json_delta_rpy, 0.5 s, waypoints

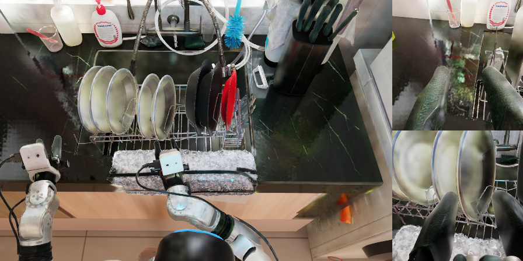R 337 116 143, 93 36 -6, 36 -93 -4, 29. L 300 412 152, 91 36 -19, 36 -93 -3, 30. Camera -5 -7 864, 48 6 -88, 13 -99 1

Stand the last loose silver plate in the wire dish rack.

{"right": {"position": {"x": -12.7, "y": -17.8, "z": 1.1}, "rotation": {"roll": -0.6, "pitch": 3.2, "yaw": 1.9}, "grip": 0.39}, "left": {"position": {"x": 0.0, "y": 0.1, "z": -0.1}, "grip": 0.40}}
